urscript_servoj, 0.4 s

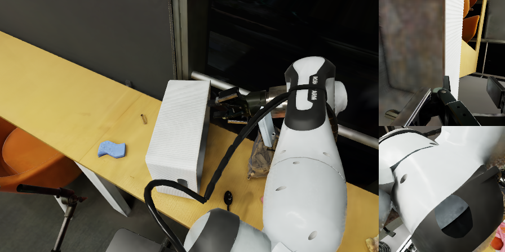R joints -19 51 17 -61 49 85 -26, 702 130 331, -20 90 -38, -9 37 92, 53. Camera 231 -3 918, 53 24 -81, 41 -91 -1
servoj([-0.3363, 0.8851, 0.3034, -1.0672, 0.8544, 1.4811, -0.4468])
rq_move(102)

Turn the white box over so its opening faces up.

servoj([-0.3823, 1.0897, 0.3775, -0.9856, 0.9576, 1.4073, -0.4966])
rq_move(103)
